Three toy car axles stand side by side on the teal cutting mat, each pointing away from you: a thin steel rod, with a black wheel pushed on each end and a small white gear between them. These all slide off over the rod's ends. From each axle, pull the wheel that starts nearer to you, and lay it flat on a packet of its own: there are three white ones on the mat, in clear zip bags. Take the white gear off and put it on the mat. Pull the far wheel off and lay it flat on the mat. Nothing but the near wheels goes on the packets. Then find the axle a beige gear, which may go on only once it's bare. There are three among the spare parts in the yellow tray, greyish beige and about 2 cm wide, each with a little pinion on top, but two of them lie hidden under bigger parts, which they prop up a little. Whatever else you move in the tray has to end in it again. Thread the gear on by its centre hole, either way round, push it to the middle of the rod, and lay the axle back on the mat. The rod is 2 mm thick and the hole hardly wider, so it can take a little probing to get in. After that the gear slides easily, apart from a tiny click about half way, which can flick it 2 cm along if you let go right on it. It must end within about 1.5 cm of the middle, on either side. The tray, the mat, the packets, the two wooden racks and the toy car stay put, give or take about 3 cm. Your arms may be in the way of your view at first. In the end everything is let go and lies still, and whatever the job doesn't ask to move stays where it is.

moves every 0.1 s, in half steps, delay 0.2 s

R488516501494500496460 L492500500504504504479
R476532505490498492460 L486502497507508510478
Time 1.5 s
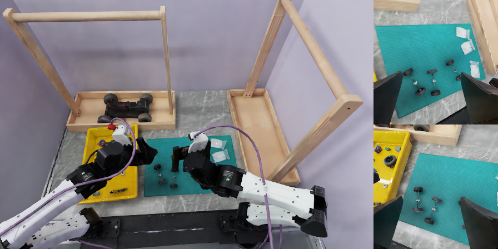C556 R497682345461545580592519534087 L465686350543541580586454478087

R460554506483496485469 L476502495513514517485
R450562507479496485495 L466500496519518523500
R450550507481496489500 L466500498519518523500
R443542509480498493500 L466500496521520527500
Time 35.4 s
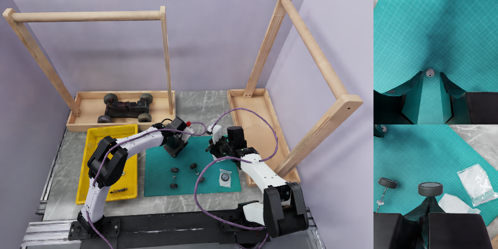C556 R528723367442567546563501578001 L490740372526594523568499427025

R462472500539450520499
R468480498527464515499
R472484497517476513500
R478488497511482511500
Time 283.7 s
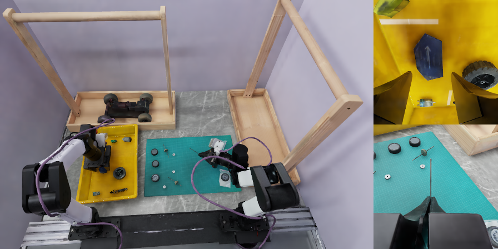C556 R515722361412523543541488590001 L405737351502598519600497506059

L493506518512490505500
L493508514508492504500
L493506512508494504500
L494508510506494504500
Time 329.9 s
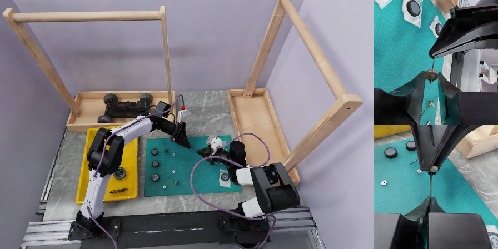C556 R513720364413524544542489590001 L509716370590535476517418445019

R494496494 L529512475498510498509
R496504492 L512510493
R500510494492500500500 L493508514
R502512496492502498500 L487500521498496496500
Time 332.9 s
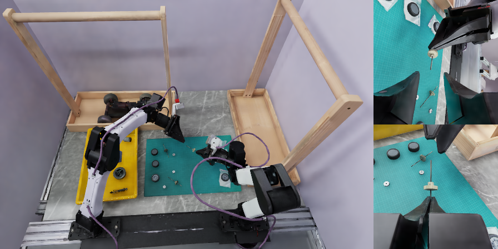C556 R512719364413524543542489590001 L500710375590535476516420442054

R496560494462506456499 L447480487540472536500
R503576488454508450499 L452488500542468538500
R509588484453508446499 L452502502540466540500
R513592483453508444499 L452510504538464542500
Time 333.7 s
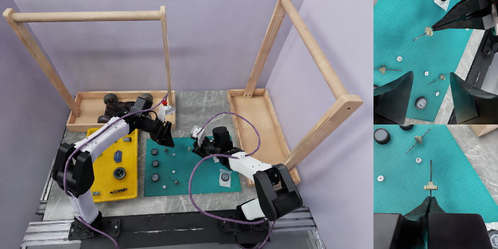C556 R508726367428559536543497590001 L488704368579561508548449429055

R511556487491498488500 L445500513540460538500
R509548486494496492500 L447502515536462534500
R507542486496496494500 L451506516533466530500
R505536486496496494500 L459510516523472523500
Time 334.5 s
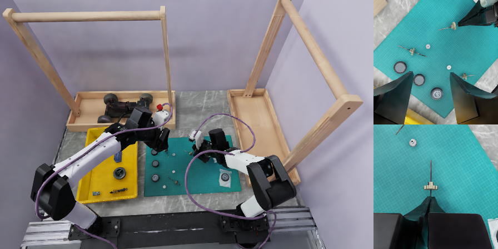C556 R510734366434567534546500589001 L480701366557571541571484431055

R507542478494496494500 L465498510521478517500
R507540476494496494500 L469502512515480513500
R507538478492496494500 L473508513512482509500
R507536476492496494500 L477510511510486506500
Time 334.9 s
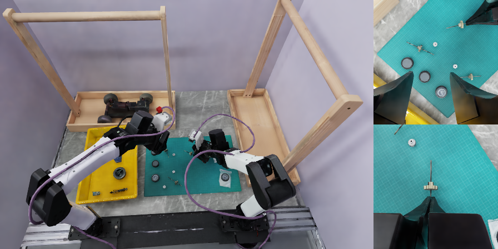C556 R510735367434567534546500589001 L478700365550571549575493434055

R507536478492496494500 L480510509508488506500
R507536478492496494500 L482506509508488504500
R507532480494496494499 L486502509508490504500
R505520486496496496499 L490500507506492502500
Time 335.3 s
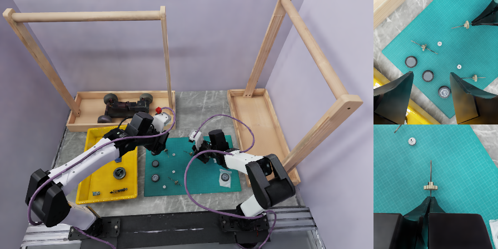C556 R510737366434568533545500589001 L476701366546572552577496436055

R502508494 L496500506
R500500500500498500525 L498500504
R500500500500500500526
R500500500500500500522
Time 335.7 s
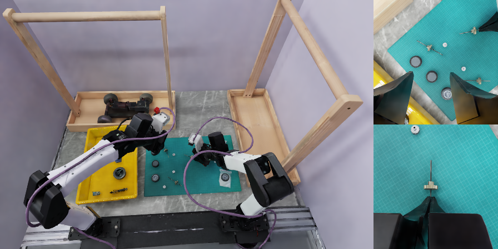C556 R511739364435569531544501590004 L474701367544570556579499439055

hold
hold
hold
hold
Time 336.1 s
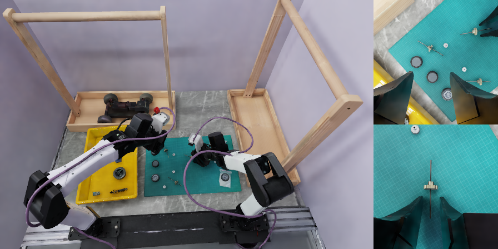C556 R511739364435570531544501590026 L474701367543570556580499439055

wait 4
R508492494
R516484491
R527460485
R537434480
R537404480500508502518
R533388478498516502518
R525398479494530502513
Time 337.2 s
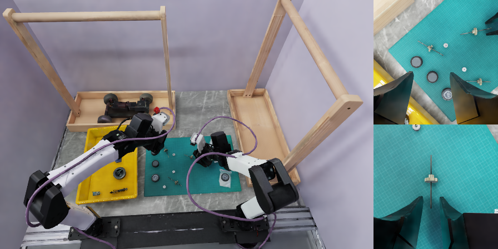C556 R515733362436570533545499589031 L474701367543570556579499439055

R527410485492544502500
R531434484490554499500
R533444484488560499500
R535440490492564500500
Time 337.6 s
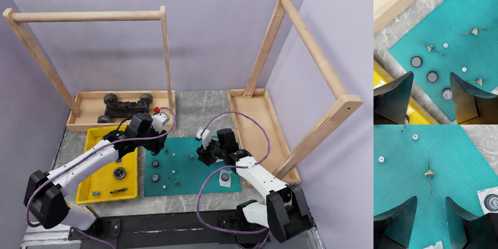C556 R517720360440568541555498584044 L474701367543570556579499439055

R534434496494568500500
R536430498496568502500
R538430498498570502500
R542430498498570502500
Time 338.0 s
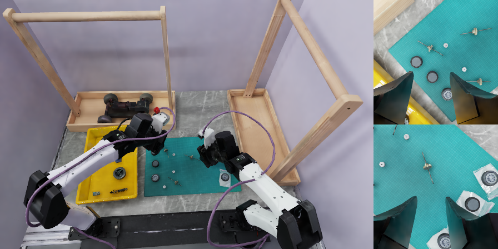C556 R520713357454571553575499566044 L474701367543570556580499439055

R544430496498572500500
R538446500500556500500
R534462502500540500500
R528480503502526500500
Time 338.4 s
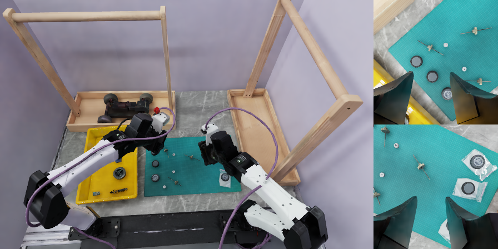C556 R523705357470572563590500544044 L474701367543571556580499439055

R522480503502518502500
R514476507504514504500
R510474506506512504500
R508474506506510504500
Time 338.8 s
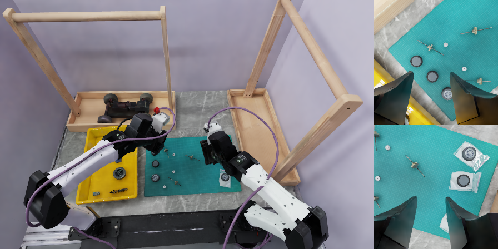C556 R525705357475574563593499537044 L474701367543571556580499439055

R506478506506506502500
R502488504
hold
hold
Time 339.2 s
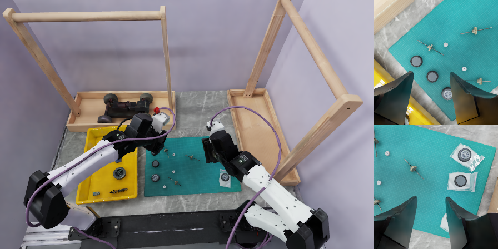C556 R526702358477571566594500533044 L474701367543571556580499439055

hold
hold
hold
hold
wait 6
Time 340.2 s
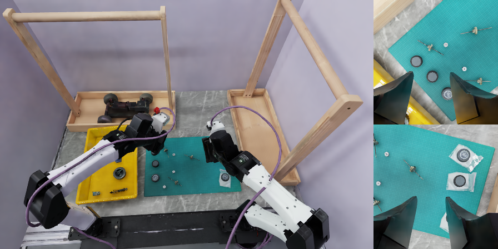C556 R526702358477571566594499533044 L474701367543571556580499439055

hold
hold
hold
hold
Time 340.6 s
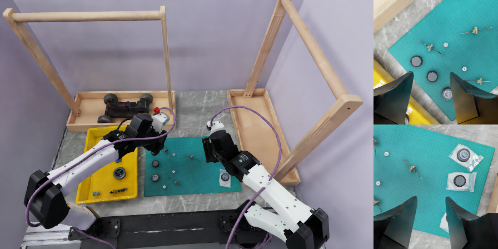C556 R526702358477571566594499533044 L474701367543571556580499439055

hold
hold
hold
hold
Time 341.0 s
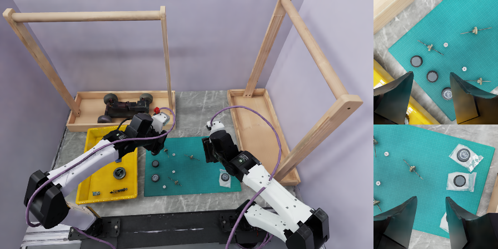C556 R526702358477571566594499533044 L474701367543571556580499439055

done
